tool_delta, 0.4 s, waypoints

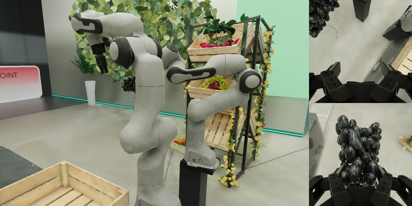R -81 137 1236, -56 67 50, 57 -12 81, 59. L -291 48 1119, 21 98 2, 3 1 -100, 78. Camera 625, 0 20 98, 100 0 0

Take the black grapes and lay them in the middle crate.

R489611469455508529461 L498500501500500500501
